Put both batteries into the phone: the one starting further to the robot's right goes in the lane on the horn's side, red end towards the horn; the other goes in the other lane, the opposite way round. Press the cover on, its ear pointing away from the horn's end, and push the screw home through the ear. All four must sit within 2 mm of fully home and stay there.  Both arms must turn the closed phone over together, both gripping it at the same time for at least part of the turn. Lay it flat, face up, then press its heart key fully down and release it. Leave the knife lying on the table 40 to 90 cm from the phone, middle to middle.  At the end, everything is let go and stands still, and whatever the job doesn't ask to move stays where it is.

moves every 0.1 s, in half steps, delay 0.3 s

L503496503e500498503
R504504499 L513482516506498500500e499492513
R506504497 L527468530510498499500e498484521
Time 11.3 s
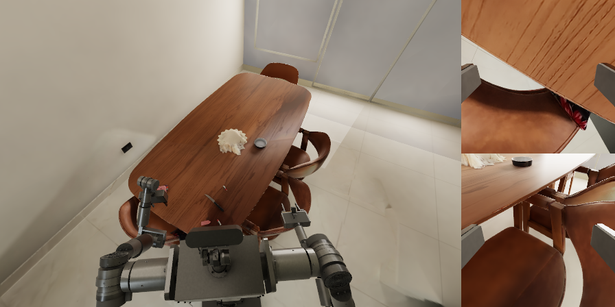C552 R587798379495535594600497506080e605776228 L374801380501600497600499507080e371777324

R504504499 L538452538511498500500e497474534
R504504499 L548438546514498500500e497466542
R504504499 L559426548517498500500e498458549
L566418547518496499500e497452554
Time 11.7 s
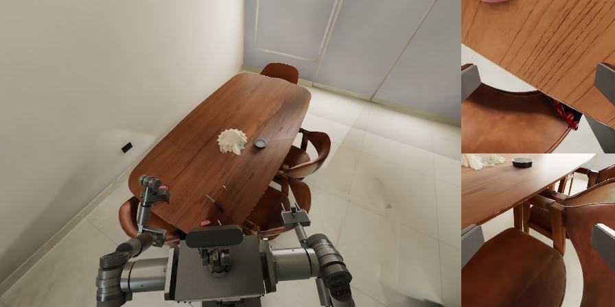C552 R587797379495535594600497506080e604776228 L379797383502600500600498508080e371775327

L573412543518498499500e497444557
L576410534517498500500e498438558
L576410526517498500500e500434557
L575414516517498500500e498430552
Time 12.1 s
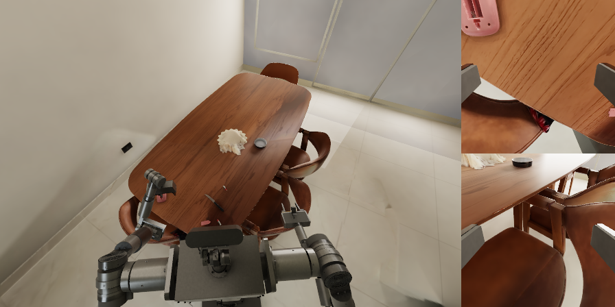C552 R587798379495535594600497506080e605776228 L392783392502599511599497511080e370766337

L569420505516496502500e498428549
L561428496514496503500e500426545
L555436490513496504500e501426541
L547444485511494506500e503428537
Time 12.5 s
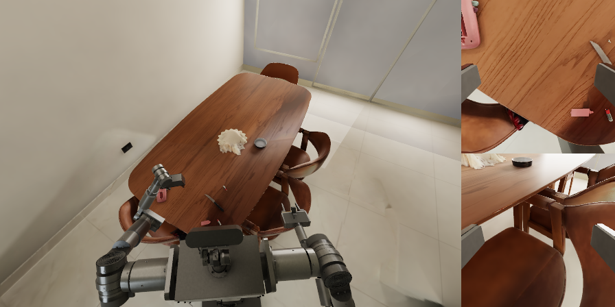C552 R587798379495535594600497506080e605776228 L409766395502598521599495514080e370753348

L538452482510496507500e503432531
L530462482508496506500e503438525
L521468485507494504500e500448520
L514474486507496504500e501456516
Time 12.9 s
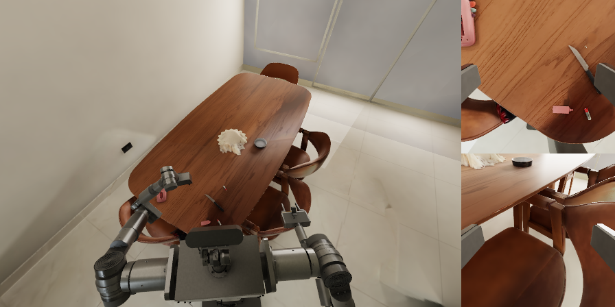C552 R587798379495535594600497506080e605776228 L421755392497596528598498519080e370739356

L510482490506498503500e500468511
L504488496e500480506
L500492500e500490503
L499494501
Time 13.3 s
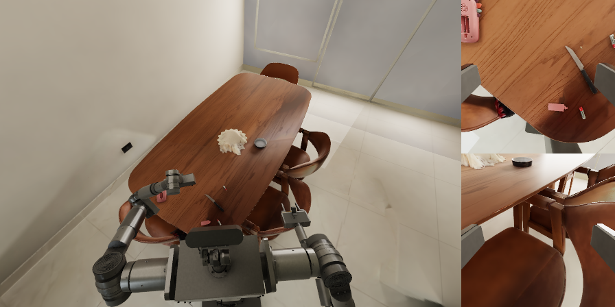C552 R587798379495535594600497506080e605776228 L425750388492595532597500522080e371729360

L500494500
L501494501
L501496501
hold
hold
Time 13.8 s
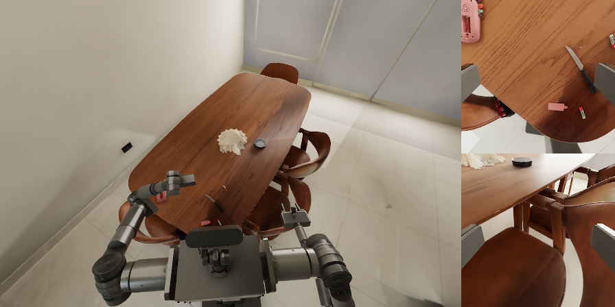C552 R587798379495535594600497506080e604776228 L425749388492594532597501523080e370727360

R491504506499500501500e496506507
R470520521494500508500e483524528
R440536545491498517500e469544556
R405542566489496523500e454558585
R374538583487494524500e443564610
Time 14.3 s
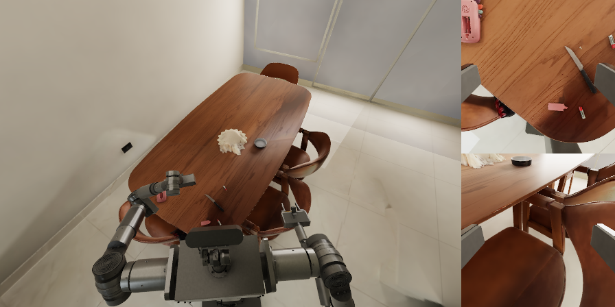C552 R586799380495536593600498506080e603778231 L425749388492594533597500522080e370727361

R348524594486488525500e433562631
R328508597487484524500e430552645
R320488594489484520500e430538651
R323472585487482513500e431522652
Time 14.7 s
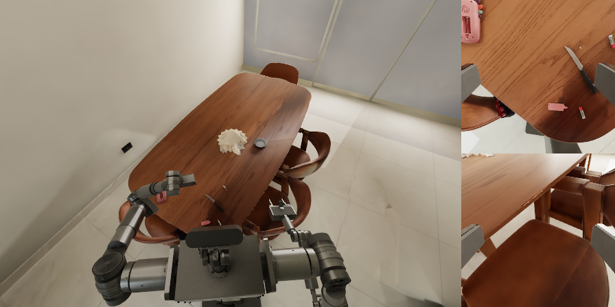C552 R565810393485545588599515509080e594788249 L425749388492594533597500522080e370727361

R341458573490484507500e437508641
R368452557494486503500e448496619
R401458539497488500500e461492589
R442472524500494500500e477492554
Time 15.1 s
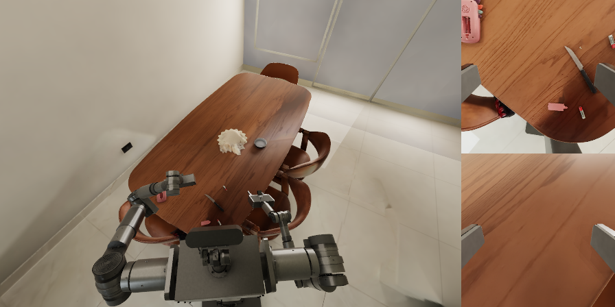C552 R529810410470553579594528517080e580795277 L425749388492594533597500522080e370727361

R477486511e490496521
R494496503
hold
hold
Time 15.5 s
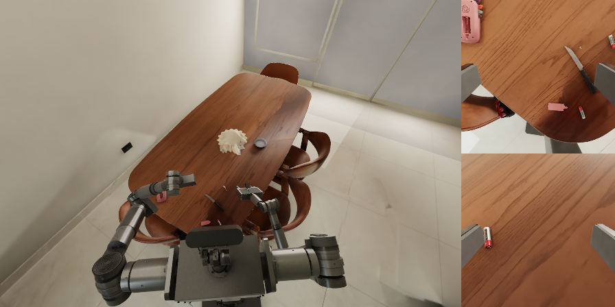C552 R512804417465555576593529522080e573794294 L425749388492594533597500522080e370727361

hold
R491504503497498500500e500498511
R470514510493492496500e490494535
R443522519489486491500e476486564
R419524526483480489500e464474589
R407522528480474483500e456460609
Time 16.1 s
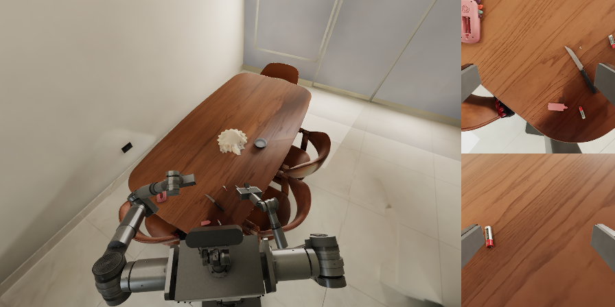C552 R510805417464557574593529523080e572794297 L425749388492594533597500522080e370727361

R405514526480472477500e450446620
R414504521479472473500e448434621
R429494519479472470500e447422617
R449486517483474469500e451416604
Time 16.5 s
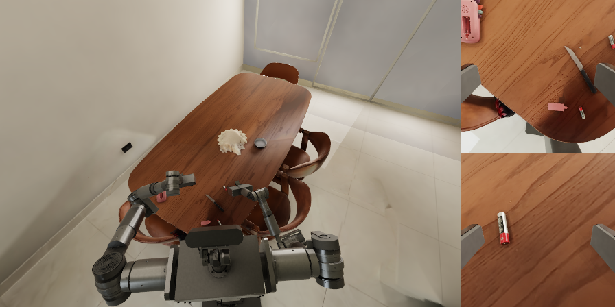C552 R493813421461571558591522534080e565787315 L425749388492594533597500522080e370727361

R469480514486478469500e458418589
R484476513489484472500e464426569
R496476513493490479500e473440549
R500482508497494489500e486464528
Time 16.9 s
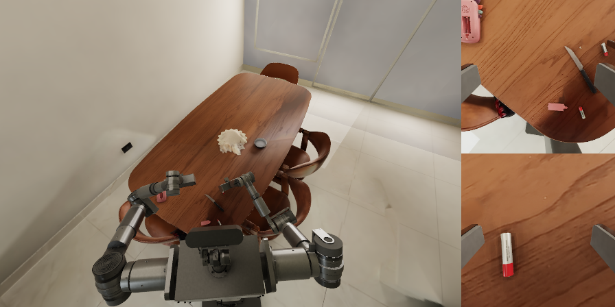C552 R481814423470587538587509549080e555773337 L425749388492594533597500522080e370727361

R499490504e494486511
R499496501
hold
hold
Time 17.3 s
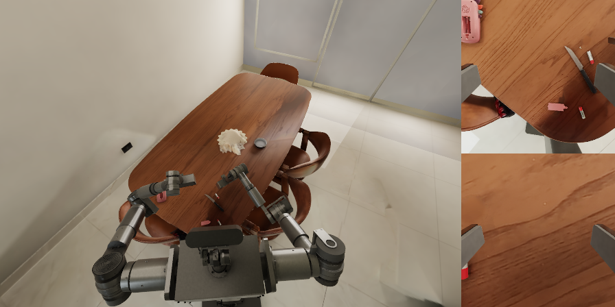C552 R480811425479593532584500555080e550762346 L425749388492594533597500522080e370727361

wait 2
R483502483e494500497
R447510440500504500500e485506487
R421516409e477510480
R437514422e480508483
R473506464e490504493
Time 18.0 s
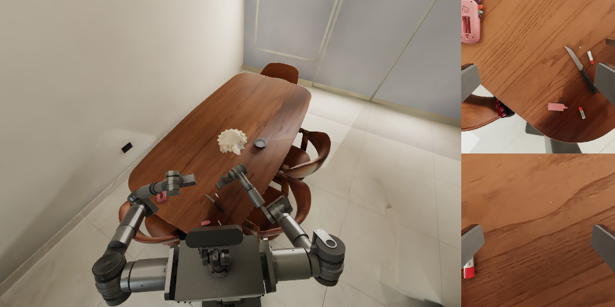C552 R477811421480593532584500554080e549762346 L425749388492594533597500522080e370727361

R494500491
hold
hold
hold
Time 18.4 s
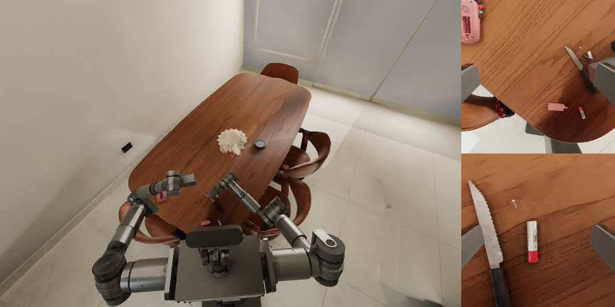C552 R466813409479593532584500554080e546764343 L425749388492594533597500522080e370727361

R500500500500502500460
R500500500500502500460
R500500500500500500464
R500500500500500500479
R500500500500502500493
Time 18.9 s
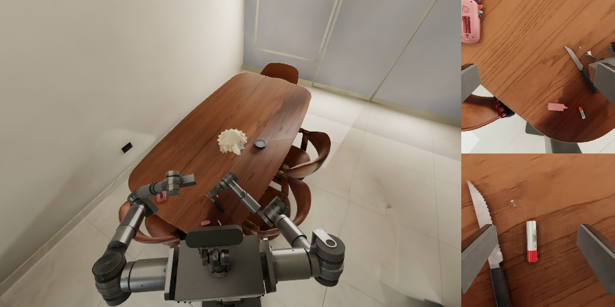C552 R466813409480593532584500554052e546764343 L425749388492594533597500522080e370727361

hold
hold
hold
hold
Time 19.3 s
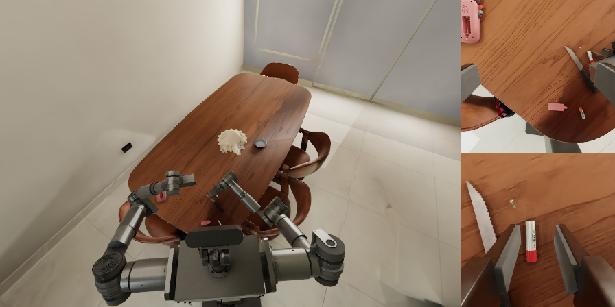C552 R466813409480593532585500553024e546764343 L425749388492594533597500522080e370727361

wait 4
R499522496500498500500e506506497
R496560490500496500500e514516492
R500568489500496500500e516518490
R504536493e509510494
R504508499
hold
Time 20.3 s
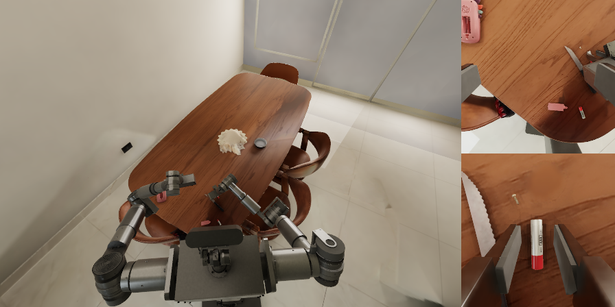C552 R465820408479592532584500555024e547765342 L425749388492594533597500522080e370727361

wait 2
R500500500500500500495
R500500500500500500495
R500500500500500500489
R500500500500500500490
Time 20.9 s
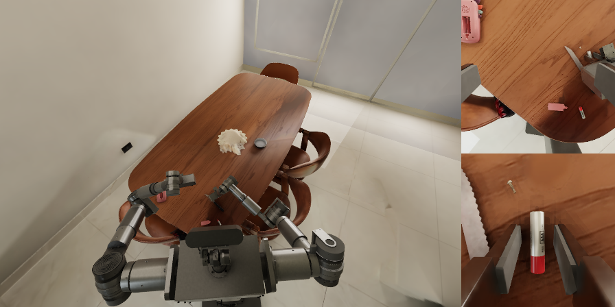C552 R466822407479592532583500555022e548767342 L425749388492594533597500522080e370727361

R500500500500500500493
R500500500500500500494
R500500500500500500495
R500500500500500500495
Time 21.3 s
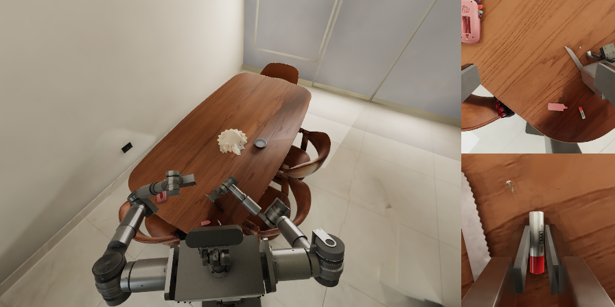C552 R466822407479592532583500555010e549767342 L425749388492594533597500522080e370727361

R500500500500500500495
R500484500500500500505
R500470500
R483444477
R469424455
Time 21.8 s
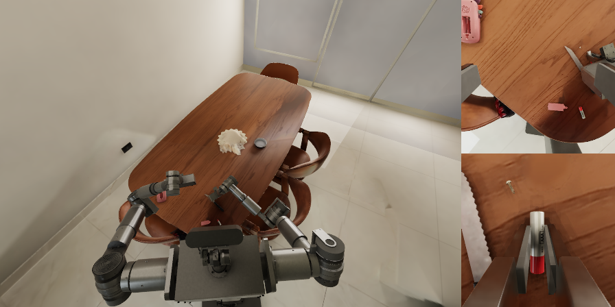C552 R466822407479593531583500555009e548766342 L425749388492594533597500522080e370727361

R475450472
R489486494
hold
hold
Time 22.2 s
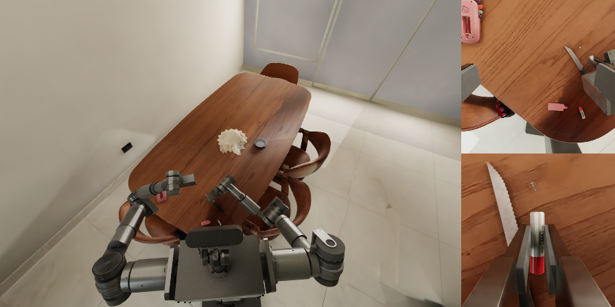C552 R463812401480593531583500555009e547765342 L425749388492594533597500522080e370727361

hold
R469518463500480500500e497508491
R419554389500446500500e496522476
R417564371500442500500e497526472
R462534428500472500500e499514484
R494508483
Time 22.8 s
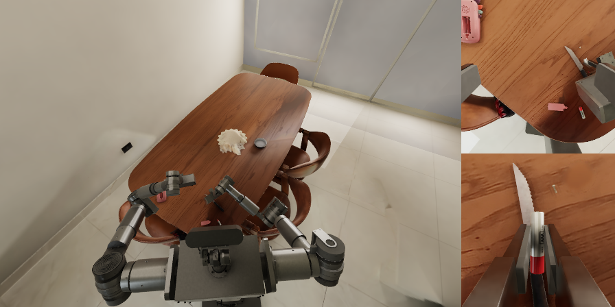C552 R457814395475592529576500565009e546765342 L425749388492594533597500522080e370727361

hold
hold
hold
R500502500
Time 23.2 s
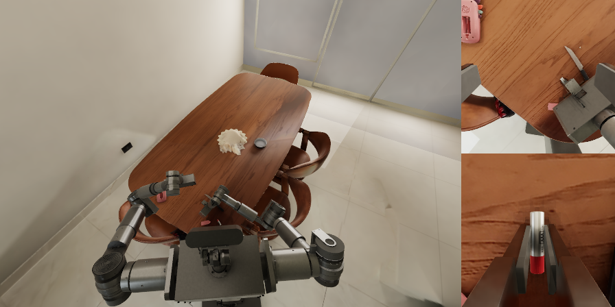C552 R449820381470592523561500579009e545768338 L425749388492594533597500522080e370727361

R500504500
R501506499
R501506499
R503506500
R501506501
R500506500
R501504499
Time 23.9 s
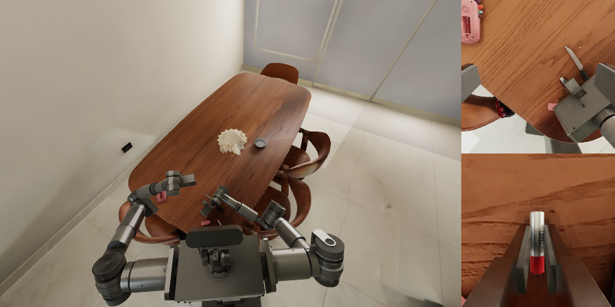C552 R449820381469592523562501579009e545768338 L425749388492594533597500522080e370727361

R501506499
R501506499
R501506499
R501506501
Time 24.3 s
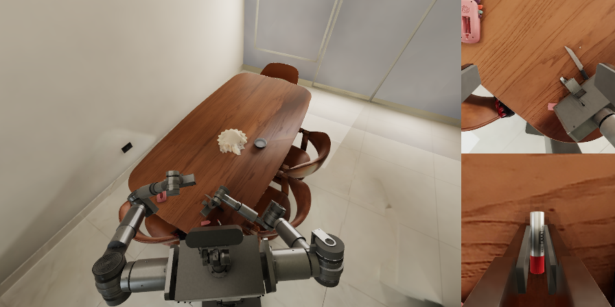C552 R449821381469592523562501579009e546769338 L425749388492594533597500522080e370727361

R501506501
R500506500
R500506500
R500500500
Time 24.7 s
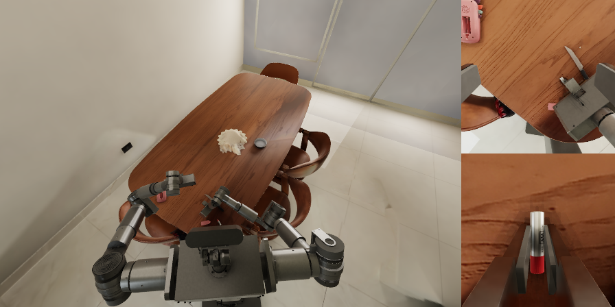C552 R449822382469592523562501579009e546769338 L425749388492594533597500522080e370727361

hold
hold
R501500499
R503498497
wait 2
R501500501500500500523
R500500500500500500523
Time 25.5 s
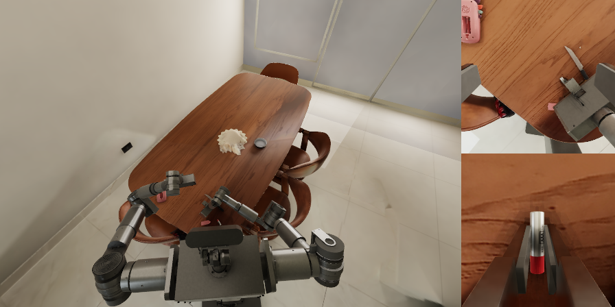C552 R449822381469592523562501579009e546769337 L425749388492594533597500522080e370727361

R500500500500500500507
hold
hold
hold
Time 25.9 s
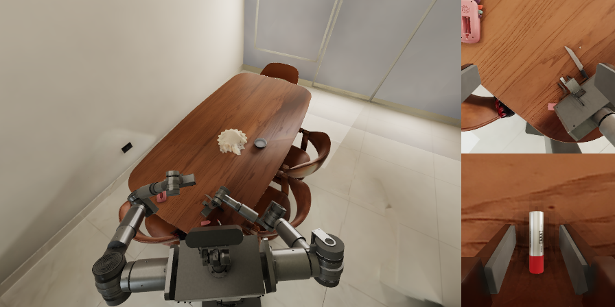C552 R449822381469592523562501579032e546769338 L425749388492594533597500522080e370727361

R500486500
R500470500
R534454503500500500540
R568444506500500500540
R582442512501502501528
R583442510501502501508
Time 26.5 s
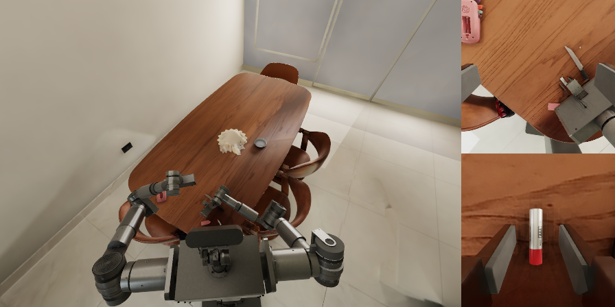C552 R451819381470593523561500579041e548769339 L425749388492594533597500522080e370727361

R585444512
R583442513
R582442512
R583442510
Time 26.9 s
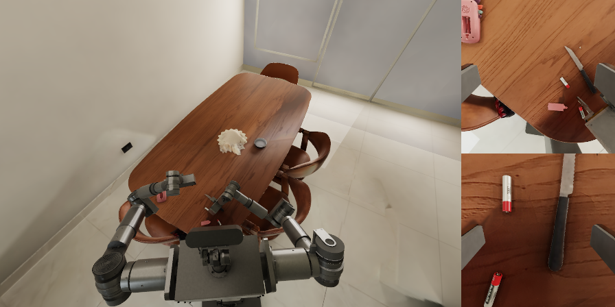C552 R467806381470593523561500579079e559770343 L425749388492594533597500522080e370727361

R583442510
R583442510e540496509
R583440513e535496507
R579442509
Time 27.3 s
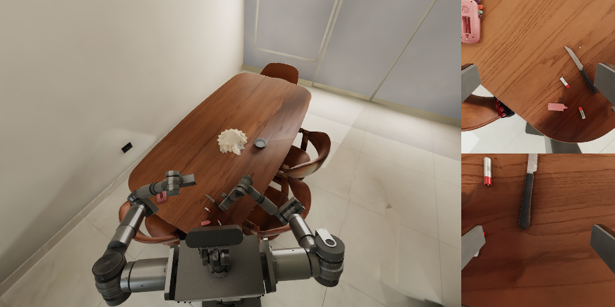C552 R485794382470593523562501579079e570769347 L425749388492594533597500522080e370727361

R547468507
R514490506
hold
hold
